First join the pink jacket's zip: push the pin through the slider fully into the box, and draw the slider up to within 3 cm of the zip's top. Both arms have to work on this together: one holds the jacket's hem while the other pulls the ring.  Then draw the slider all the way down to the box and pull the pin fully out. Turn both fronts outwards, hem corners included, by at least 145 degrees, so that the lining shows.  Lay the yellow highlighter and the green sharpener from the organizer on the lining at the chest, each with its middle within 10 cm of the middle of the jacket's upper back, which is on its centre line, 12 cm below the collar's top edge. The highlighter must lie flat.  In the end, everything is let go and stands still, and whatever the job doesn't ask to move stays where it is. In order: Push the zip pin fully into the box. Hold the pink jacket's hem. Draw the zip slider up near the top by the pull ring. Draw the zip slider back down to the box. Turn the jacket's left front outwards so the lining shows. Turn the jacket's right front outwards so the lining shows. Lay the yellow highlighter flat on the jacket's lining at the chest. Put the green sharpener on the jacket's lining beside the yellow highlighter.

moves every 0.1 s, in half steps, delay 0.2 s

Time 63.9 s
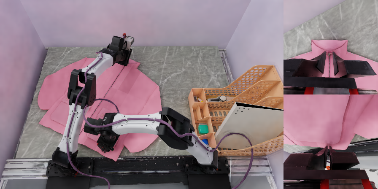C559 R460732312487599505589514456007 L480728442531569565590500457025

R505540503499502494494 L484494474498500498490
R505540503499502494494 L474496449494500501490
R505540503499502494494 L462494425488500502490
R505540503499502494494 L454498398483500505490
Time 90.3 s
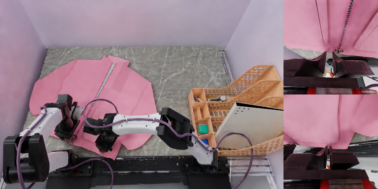C559 R457732312483598505588518456007 L412732325488599503594512468022

R525564502500500484494 L506504497497502494479
R525566502500500484494 L501490510503502495490
R525564502500500484494 L499476522508502497490
R525564502500500484494 L502478528507502495490
R525564502500500484494 L506478538507502495490
R525564502500500484494 L506482542508502497490
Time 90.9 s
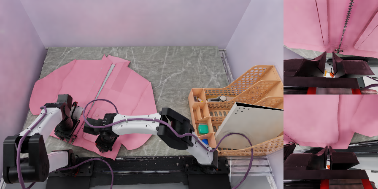C559 R457732312483598505588518456007 L412731325488599503594512467022

R525564502500500484494 L508486541508502497490
R525564502500500484494 L503486536508502499490
R525564502500500484494 L502488526508500499490
R525566502500500484494 L500492516506500499490
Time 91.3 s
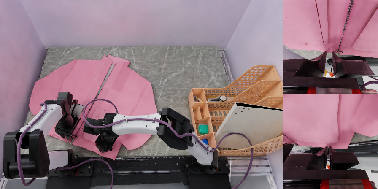C559 R457732312483598505588518456007 L413731327490599502594510468022

R525564502500500484494 L500496510504500499490
R525566502500500484494 L501498504502500500490
R525564502500500484494 L500500502500500500490
R525566504500500484494
R525564502500500484494
R525564502500500484494
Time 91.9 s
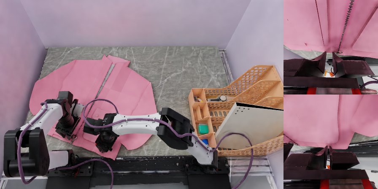C559 R457732312483598505588518456007 L413731327490599502594510468022

R525564502500500484494
R525566502500500484494
R525564502500500484494
R525564502500500484494
R525564504500500484494
R525566502500500484494
R525564502500500484494
R525564502500500484494
R525564502500500484494
R525564502500500484494
R525566502500500484494
R525564502500500484494
R525564502500500484494
R525564502500500484494
R525564502500500484494
R525566502500500484494
R525566502500500484494
R525564504500500484494
R525564502500500484494
R525564502500500484494
R525566502500500484494
R525564502500500484494 L501498510
R525564502500500484494 L504498516
R525566502500500484494 L508500523
R525566502500500484494 L508502527
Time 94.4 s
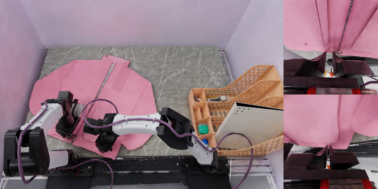C559 R457732312483598505588518456006 L414731328490599502594510468022

R525566502500500484494 L499504522500506500490
R525566504500500484494 L491504518500514500490
R525564502500500484494 L482504515500520500490
R525564502500500484494 L476504518500526500490
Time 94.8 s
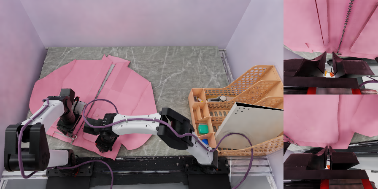C559 R457732312483598505588518456006 L415730331490599502594510467022

R525566502500500484494 L476492516495524493490
R525564502500500484494 L480480513492520485490
R523560503500500484494 L479466509488514477490
R521556503500500484494 L479458505486512476490
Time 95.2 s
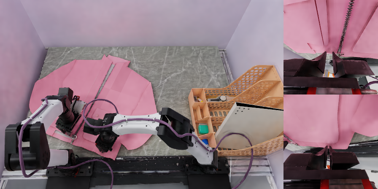C559 R457732312483598505588518456006 L412729333493600503592508461022

R518552501500500484494 L475458506486510474490
R516548502500500484494 L471460506486510472490
R514544500500500484494 L469466509485512470490
R512540500500500484494 L467470509485512470490
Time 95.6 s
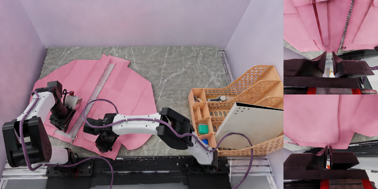C559 R457732312483598505588518456006 L409722335504600497592495462022

R510536500500500486494 L463476510487514470490
R508534499500500486494 L459480510487514470490
R510534499500500488494 L455486511489514469490
R510534499500500488494 L453492511489514469490
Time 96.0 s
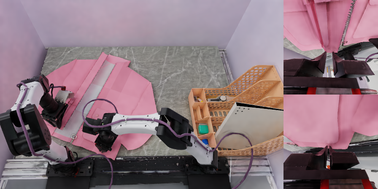C559 R457732312484599505588516455006 L403717337518598491591480463023

R512534498500500488494 L453500509489516467490
R512534498500500488494 L453504509489516467490
R510534499500500490494 L456510507491518469490
R510532499500500490494 L464512505494516471490
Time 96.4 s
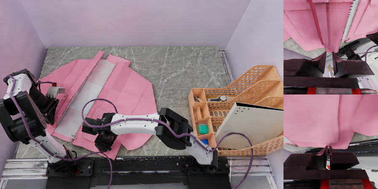C559 R457732312485599505588516455006 L394717341531594484588465467023

R510534499500498490494 L472510502498516472490
R512534498500498490494 L484506500501514478490
R512534498500498490494 L488508500501512480490
R512534498500498488494 L490508500501512482490
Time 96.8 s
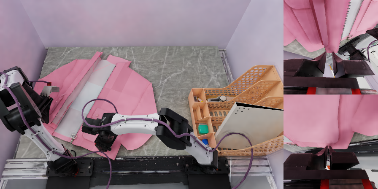C559 R457732312485599505588516455006 L390718342538590480584457467022

R512534498500498488494 L488512500501510480490
R512534498500498488494 L486514500501510480490
R510532499500498490494 L486514500501510480490
R510532499500498490494 L488512500501510482490
